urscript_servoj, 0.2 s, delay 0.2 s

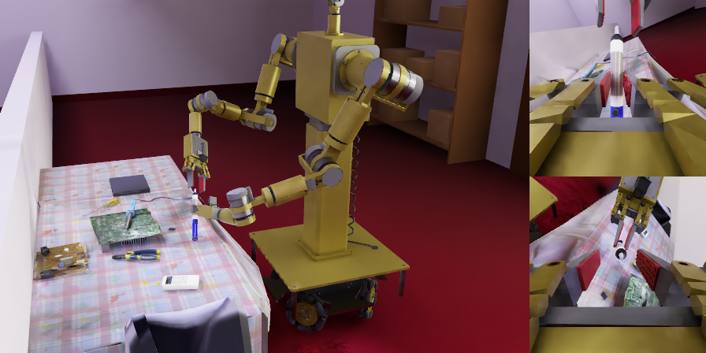R joints -69 100 -121 89 32 -77 91, 521 -24 184, 18 69 -70, 76 35 54, 51. L joints -113 -102 86 -53 -67 70 122, 539 53 127, 22 -94 -25, -92 -12 -36, 18. Torso joints 16. Base. Camera 920 1822 907, -32 -88 -34, -94 34 0
servoj([-1.2052, 1.7529, -2.1173, 1.5516, 0.5610, -1.3373, 1.5871]) # right
rq_move(99) # right
servoj([-1.9793, -1.7748, 1.5049, -0.9172, -1.1611, 1.2208, 2.1239]) # left
rq_move(199) # left
set_torso([0.016])
set_base([0.000, 0.000, 0.0000])

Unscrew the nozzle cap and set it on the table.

servoj([-1.2033, 1.7529, -2.1176, 1.5447, 0.5615, -1.3354, 1.5885]) # right
rq_move(134) # right
rq_move(255) # left
